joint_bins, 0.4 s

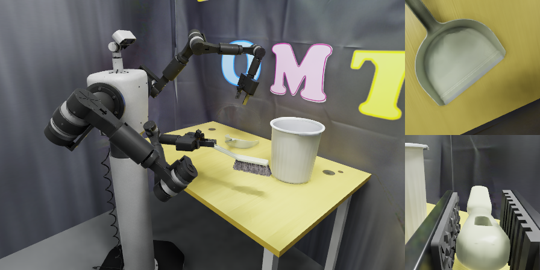R joints -45 95 0 -115 -61 124 61, 441 -135 218, 96 -29 7, -29 -96 2, 22. L joints -47 100 120 -58 -16 -102 -10, 577 368 301, -31 8 -95, -46 86 22, 78. Camera 504 -1153 627, -10 93 -34, 99 10 0

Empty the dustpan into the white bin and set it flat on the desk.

128 128 128 128 128 128 128 0 124 123 118 127 138 129 124 255
